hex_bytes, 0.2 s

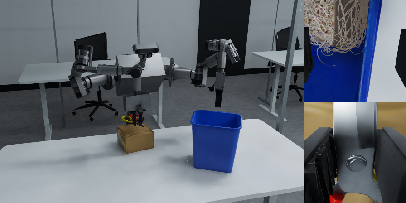R -81 709 1611, -1 100 -1, -90 -1 -43, 24. L 337 576 1541, -5 97 -22, 19 23 96, 54. Base. Camera 870, 0 34 94, 100 0 0

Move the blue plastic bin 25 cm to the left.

7F97CD8668178047FAFFF7CD8088A481381E8895BE800800800
